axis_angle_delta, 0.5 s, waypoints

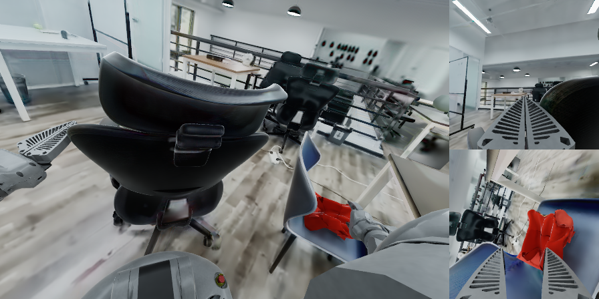R 149 -779 645, 61 -66 -44, -52 9 -85, 79. L 382 183 910, 79 -56 25, -58 -81 0, 0. Base. Head -22 35. Camera -115 4 1174, 76 -38 -53, -32 -93 19

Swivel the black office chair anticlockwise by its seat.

right position: 0.1 0.4 2.4; rotation: -0.75 -0.07 0.66 5.3; gripper: 7.5
left position: -1.4 -2.9 0.0; rotation: 0.00 -0.05 -1.00 3.7
base: 0.0 0.0 0.0
